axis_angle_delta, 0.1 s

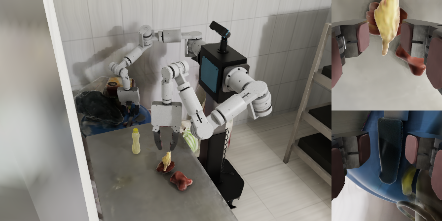R 506 -441 -116, -13 -27 -95, 91 -42 -1, 56. L 498 340 160, 3 2 -100, -91 42 -1, 53. Camera 909 1477 1232, -28 -78 -56, -94 34 0

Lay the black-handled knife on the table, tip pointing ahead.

right position: 0.0 -0.7 -1.1; rotation: -0.04 0.14 -0.99 0.3; gripper: 5.6
left position: 0.0 0.0 0.0; rotation: -0.02 0.01 -1.00 0.1; gripper: 5.3
